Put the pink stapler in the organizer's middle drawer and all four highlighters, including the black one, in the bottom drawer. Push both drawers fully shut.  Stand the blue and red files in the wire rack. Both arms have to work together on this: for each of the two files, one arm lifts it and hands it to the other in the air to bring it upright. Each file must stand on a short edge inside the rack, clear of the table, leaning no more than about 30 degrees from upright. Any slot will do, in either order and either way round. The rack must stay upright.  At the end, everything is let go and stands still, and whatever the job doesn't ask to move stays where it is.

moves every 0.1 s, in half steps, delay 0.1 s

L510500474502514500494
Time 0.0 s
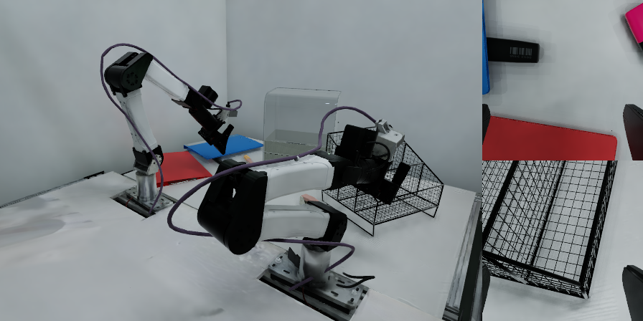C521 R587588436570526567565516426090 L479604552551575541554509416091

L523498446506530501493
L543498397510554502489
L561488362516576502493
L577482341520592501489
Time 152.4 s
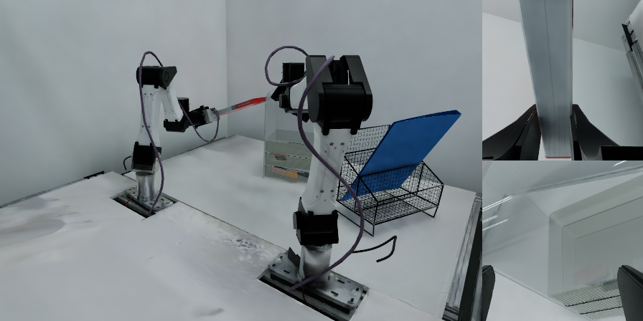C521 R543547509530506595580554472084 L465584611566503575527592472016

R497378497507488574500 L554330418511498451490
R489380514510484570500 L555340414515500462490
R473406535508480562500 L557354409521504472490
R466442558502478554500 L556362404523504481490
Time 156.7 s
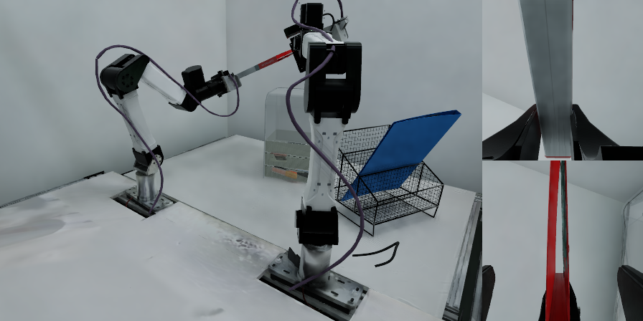C521 R543509521517501598543590491084 L495537569579474556538592489016

R492514498 L503510503
R492514498 L503510503
R492514498 L503512503
R492514498 L503512503
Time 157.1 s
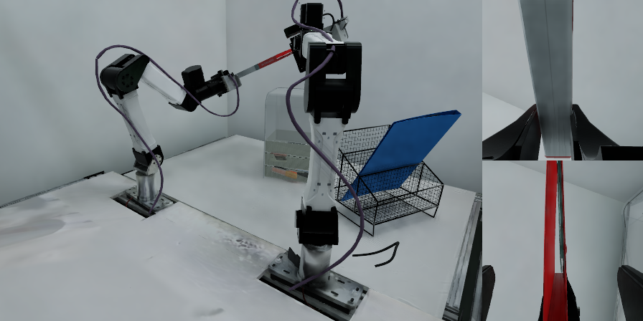C521 R543509521517501598542590491084 L495537569578474556538592490016

R494514499 L503512503
R496514499 L503512503
R499512498 L503512503
R500512498 L503512503
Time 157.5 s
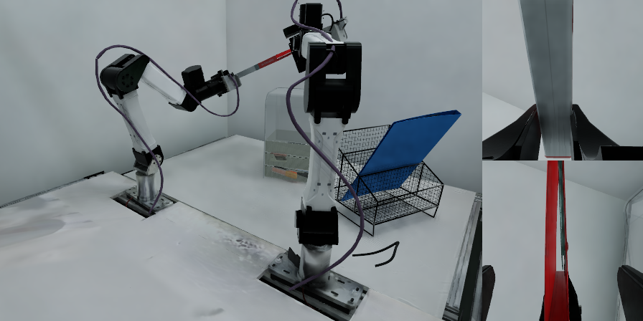C521 R542509521517501599542590492084 L495537569578474556538592490016

R498510526494498499491 L503512503
R498508553493498496491 L503512503
R502506577495498497478 L503510503
R505508585495498497484 L502508500
R504510569497498497460 L500504500
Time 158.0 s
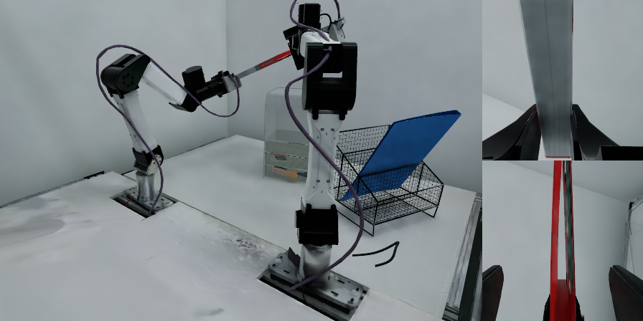C521 R543510529517503599542590490066 L495538569579475556538592489016

R506502553499498496460
R505496530501498496460
R503488515501498496469
R501488504501498496480
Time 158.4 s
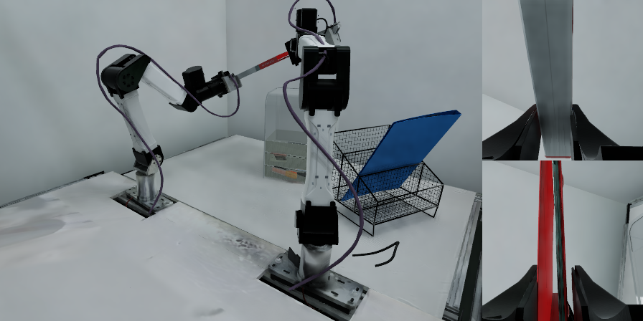C521 R543512538516504599542590489013 L495538569579475556538592488016

R503492503501500496488
R504492501501500496488
R504492501501500496488
R504492501
R504492501
R504492501
R504492501
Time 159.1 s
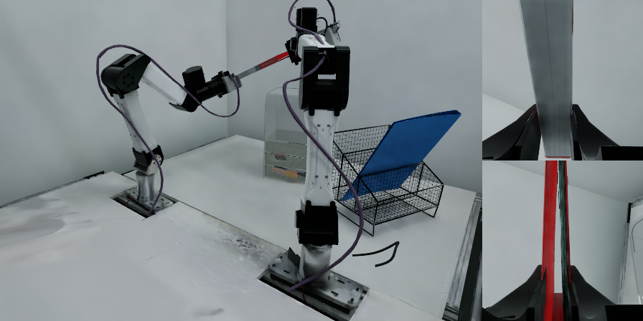C521 R543512538516505599542590489013 L495538569579475557538592488016

R504492501
R502494499
R502494499
R504494499
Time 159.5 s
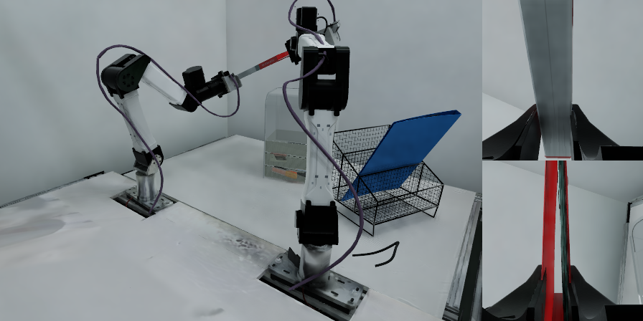C521 R542512538515505599542590489013 L495538569578475557538592488016

R504494499
R502494499
R502494499
R502494499
R504494499
R502494499
R502494499
R504494499
R502494499
R502494499
R504494499
R504494499
R504494499
R504494499
R502494499
R502494499
R502494499
R502494499
R502494499
R502494499 L500502500500500500540
R502494499 L500502500500500500540
R502494499 L493504496500500500540
R502488500 L488510491498500500510
R502486500505500505490 L468520478498500501506
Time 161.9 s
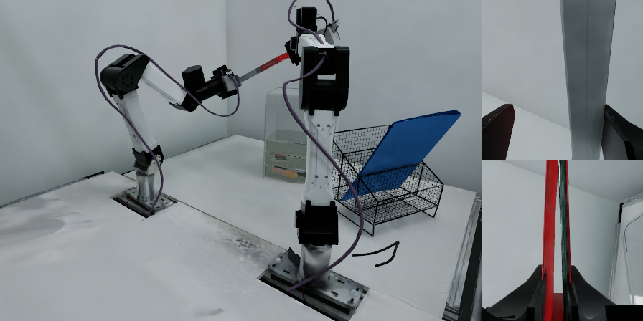C521 R543513538515506599546588487013 L495537569578474556538592489060

R502486500505500505490 L450534461
R504486499504502507490 L439552455483500502500
R509484496504502507490 L438566457471500501500
R520476484506502510490 L453592464438498500500
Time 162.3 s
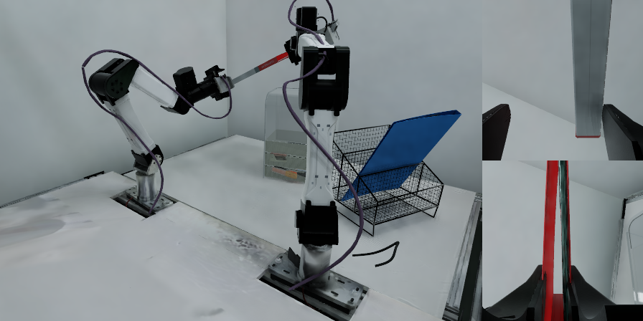C521 R542512538513506599545588489013 L487536562578472556539591491062

R527464473507500514490 L468628472405496500500
R546440445509496521490 L477664476376492502505
R557420417510492529490 L479690477359486504505
R569396383513492534490 L473692467353478504506
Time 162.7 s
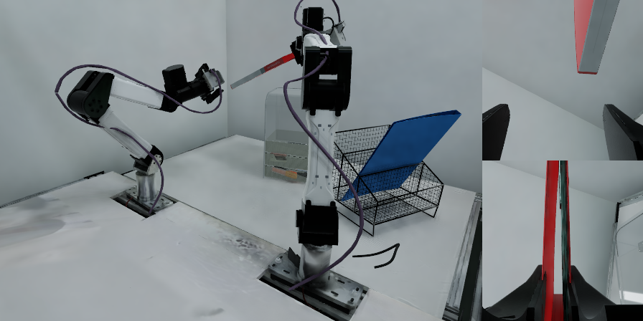C521 R550513536514509599542589485013 L480545554577489563543581461066

R571378356515492534490 L463680456353470504500
R564378342513492530490 L455672440357462507500
R556396341508492527490 L450668426358458510500
R551422346501494523490 L448658416366454511500
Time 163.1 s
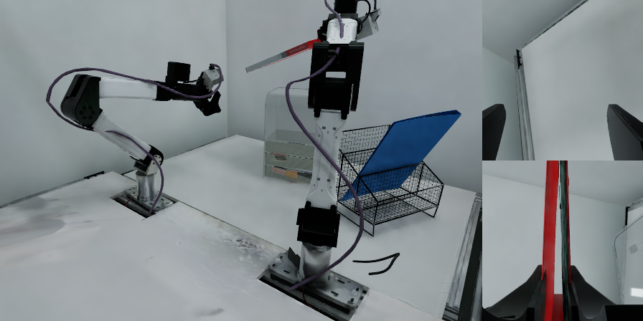C521 R566501519516507598534593488013 L477560549571524567549552430068

R548444349495496521490 L445650413373452515500
R548462347490498518490 L449630418392454515500
R545472344488502518490 L454606423408458515500
R543476344489504514490 L465576440433466513500
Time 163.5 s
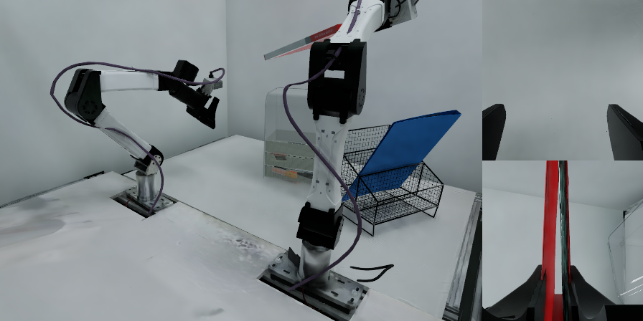C521 R583491495522510597528595484013 L470578539556562555562511423068

R539482345489506512490 L476552455450474511500
R536486348492508508490 L484534472467482509500
R535492352492508508490 L488524481476486507500
R534498356492510506490 L493518488484490507500
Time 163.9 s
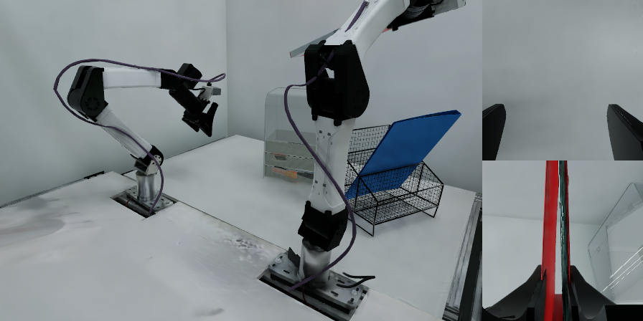C521 R596488473533514593524594477013 L468582534551571548568501427068

R534498358494510507490 L494516490486492505500
R538508365493510504490 L496514493488494505500
R545522371493512504490 L496514493488494505500
R550548391483512504490 L495512495488494505500
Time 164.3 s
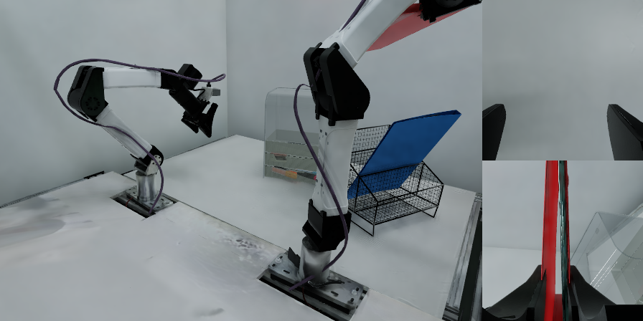C521 R607485448548514587526592470013 L468583534550572548569500428068

R552570403475514502490 L495512495488494505500
R534578442467508500490 L497512495490494506500
R515584471463504500490 L497512495490494506500
R499574498467500500490 L497514495490494506500
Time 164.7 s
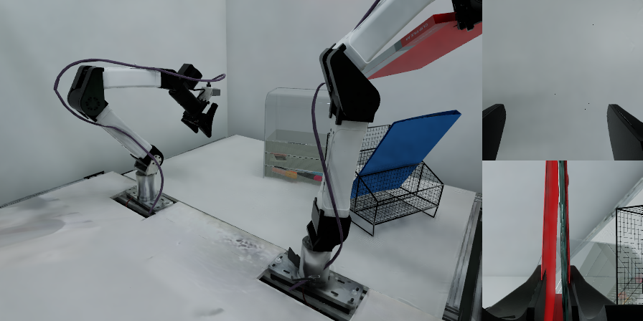C521 R617492432559522578526586456013 L468583534550572548569500428068

R492564508471500501490 L497514495490494506500
R485558519476500505490 L497514495490494506500
R476550525481500504490 L497514495490494506500
R469542528483500502490 L497514495490494506500
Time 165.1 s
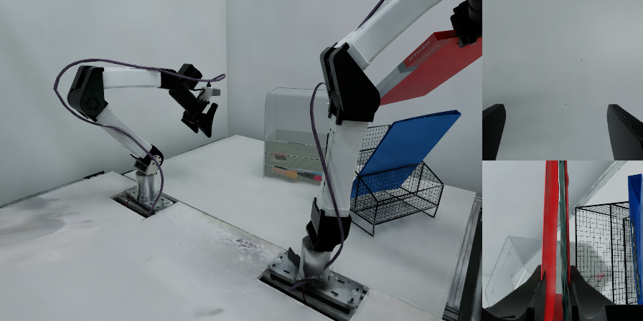C521 R619502434559534573528576442013 L468583533550572548569500428068

R466536529484500498490 L495514495490494506500
R476526525487502495490 L495514495488494505500
R485524521489502495490 L497512495491496504500
R493516513493502496490 L497508497493496504500
